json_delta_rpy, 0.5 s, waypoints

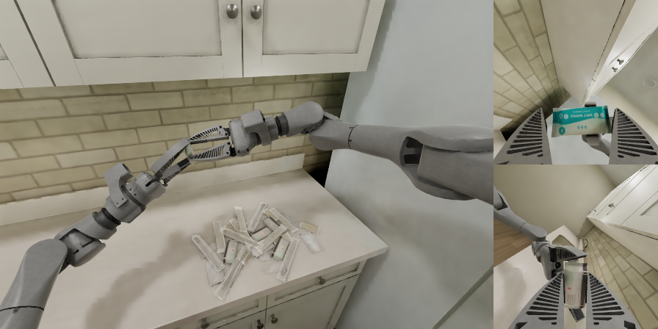R 545 178 409, -18 96 -20, 67 27 69, 39. L 562 194 397, 59 -69 42, -68 -14 72, 119. Base. Camera 54 22 651, 86 1 -51, 1 -100 -1

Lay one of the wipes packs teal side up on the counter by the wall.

{"right": {"position": {"x": 0.5, "y": 0.0, "z": -0.4}, "rotation": {"roll": -0.1, "pitch": 0.0, "yaw": -0.1}, "grip": 0.28}, "left": {"position": {"x": -0.1, "y": -0.3, "z": 0.4}, "grip": 0.82}, "base": {"forward": -0.2, "left": 0.1, "turn_left": 0.0}}
